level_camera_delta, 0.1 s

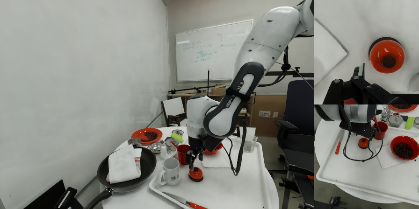R 162 452 521, 0 100 0, -73 0 -68, 85. Camera 528, -2 25 97, 100 7 0

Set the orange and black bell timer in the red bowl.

R502511499500500500499
